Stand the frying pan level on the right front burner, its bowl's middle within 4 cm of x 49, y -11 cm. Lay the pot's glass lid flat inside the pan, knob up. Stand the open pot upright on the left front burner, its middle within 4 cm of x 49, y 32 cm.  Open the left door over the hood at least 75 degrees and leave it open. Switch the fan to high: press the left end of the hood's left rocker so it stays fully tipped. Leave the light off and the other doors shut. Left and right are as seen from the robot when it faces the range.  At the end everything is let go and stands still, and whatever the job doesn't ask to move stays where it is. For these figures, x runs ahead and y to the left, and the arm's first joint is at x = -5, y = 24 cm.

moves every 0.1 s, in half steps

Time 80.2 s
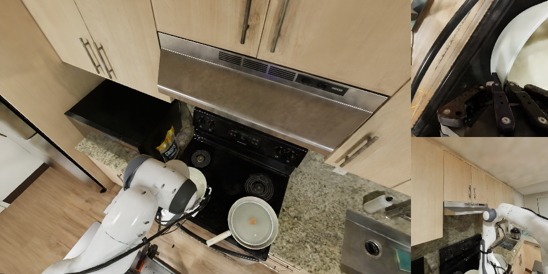C556 R480803334506599515486485598006e472640303

R499498497
R500498496
R501496496
R501496496
R501496496
R501496496
R501496496
R501496496500500500535
R501496496500500500535
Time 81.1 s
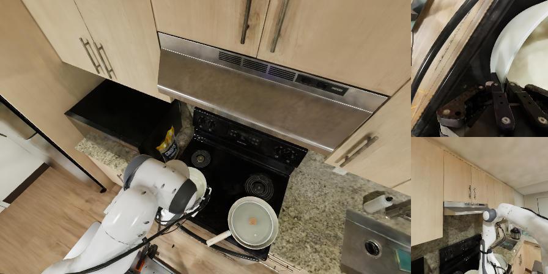C556 R480803334506599516486485598012e472639303

R501496496500500500533
R496502492497500501522
R495478485497500503512
R494454483
R493416478
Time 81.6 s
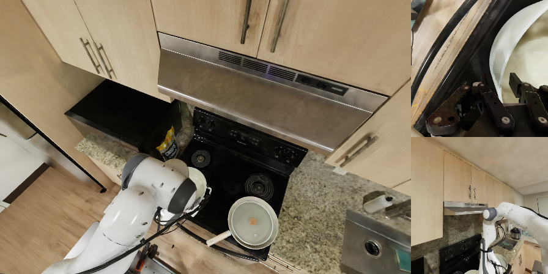C556 R481799333506598516487485598040e471635302

R491388478
R492368476
R493358474497498503500
R498352471495494502500
R503348474493492502500
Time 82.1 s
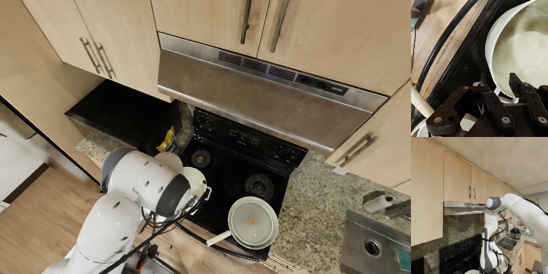C556 R481776331507598517486484598040e468614294

R515344476493488502495
R527340480494486500495
R541338481492482497492
R549338484493478495500
R549336488493476495492
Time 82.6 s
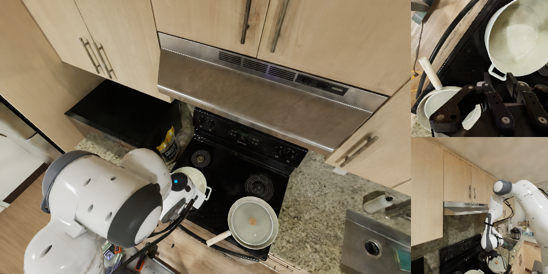C556 R488749328507599515479487597030e457590276

R548336492493476495500
R546336496495476496494
R545336499496476494500
R545336499496474494493
R547338500496474494500
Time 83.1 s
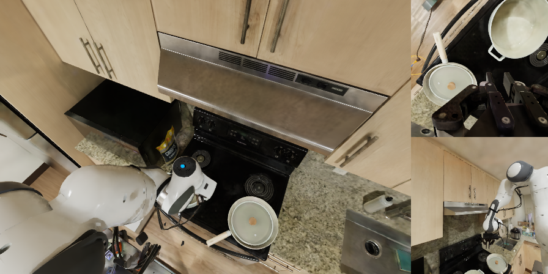C556 R497721326509599512467491594021e444576254

R550338503498474495493
R557336508498474495500
R563334508496474494493
R567334510496474494500
R566336512496474494494
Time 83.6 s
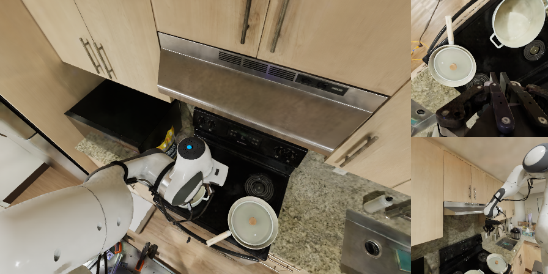C556 R506693325511599512455494589011e434573236

R565336513496474494500
R565338515498476493495
R564338517500476489500
R563338519502478488495
R561338520503478486500
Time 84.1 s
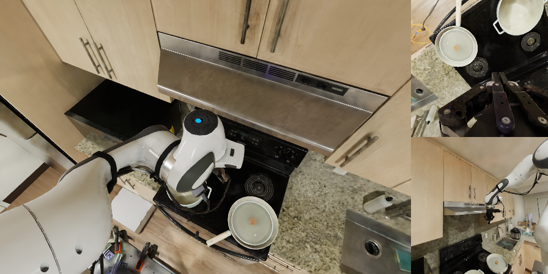C556 R516664324516598513446497584004e429573228

R558336521506478483500
R558334521509480480500
R556334523512480479500
R554334522513482477500
R551334523516484474490
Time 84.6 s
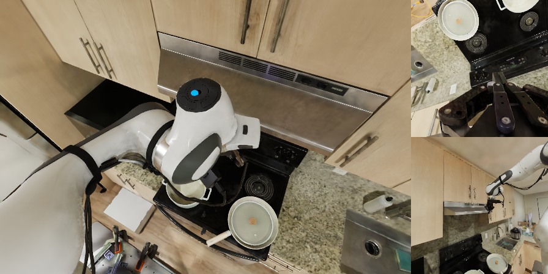C556 R525635325528593523440498580002e425574222

R550334525519484471498
R558338534523484468498
R565340543524486464500
R582352560526486463500
R596364576526488463500
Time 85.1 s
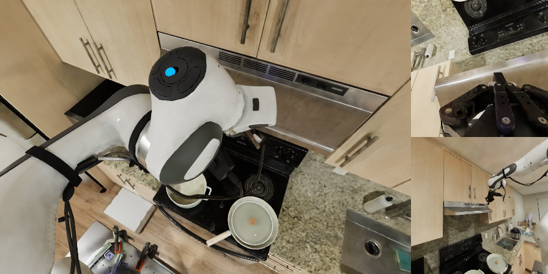C556 R535607328544581539436497577000e423574219

R599396583523488466500
R599422590517490470500
R599442596516490474500
R579460587509492480500
R580468589511492483500
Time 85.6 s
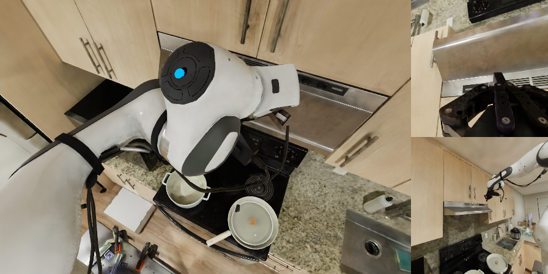C556 R548596337556567549435499576000e428573225

R579472593511492483500
R581472594511492483500
R574476589510492484500
R565480584509492488500
R556482578508492490500
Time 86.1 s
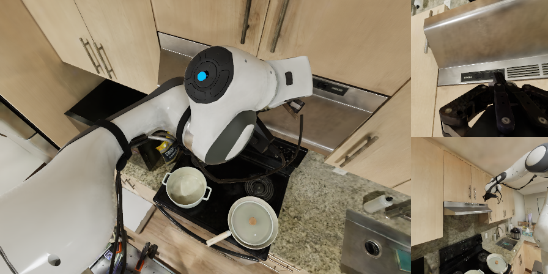C556 R558594346561559553435499576000e434573233

R548484571506492489500
R543484567505492491500
R537486561503492491500
R532486557503492492500
R531486554503492492500
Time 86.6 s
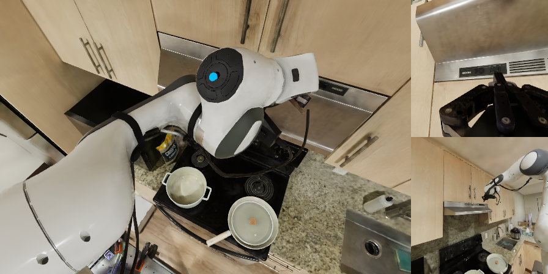C556 R563593350562556555435499576000e438573237

R529488553503492492500
R531488554503492492500
R527490553503492492500
R524490549502492494500
R521490546502494494500
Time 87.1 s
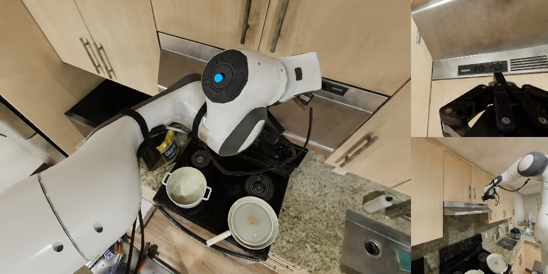C556 R565593352563554556434499575000e439573239

R518490543500494496500
R517490540500494496500
R515490540500494496500
R515490540500494496500
R515492535500494496500
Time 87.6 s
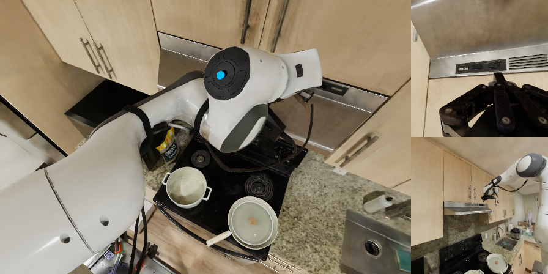C556 R566593355562554556433499574000e440573241

R514492526
R510492514
R505494504
R499494497
R496498494
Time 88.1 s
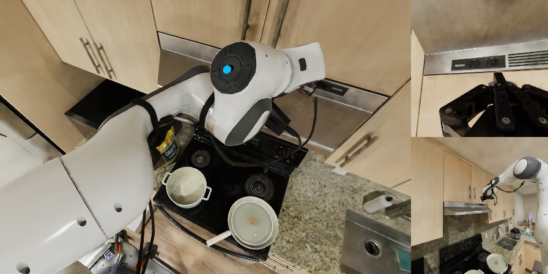C556 R568592358563553557432501573000e443574244

R496500494
R493502495
R493502495
R493502495
R493502495
R493502495
R493502495
R504522506
R515544516
R530564528
R540572536
